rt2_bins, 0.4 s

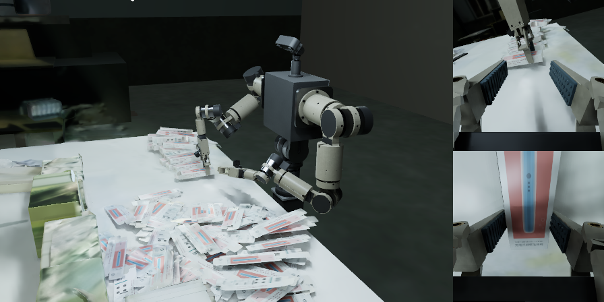R 373 -194 41, -10 3 -99, -9 -100 -3, 49. L 345 2 119, 17 -96 -24, -96 -11 -25, 53. Camera 944 1677 861, -32 -88 -34, -94 34 0

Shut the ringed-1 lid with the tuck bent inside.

0 128 127 124 127 126 134 141 128 128 128 128 128 128 74
